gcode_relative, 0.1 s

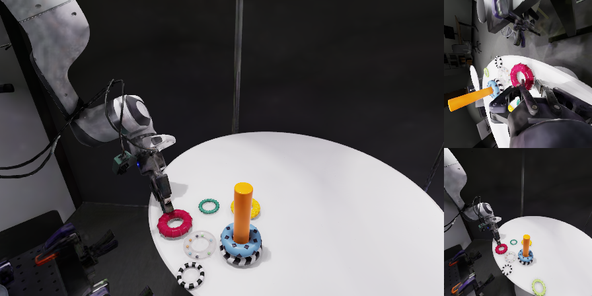R 425 -7 31, -12 -67 -74, 10 73 -68, 36. Camera 193 -486 503, 60 64 -48, 73 -68 0

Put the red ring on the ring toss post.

G91 G1 X-0.1 Y-0.8 Z-0.7 A0.0 B0.0 C0.0 S36.4
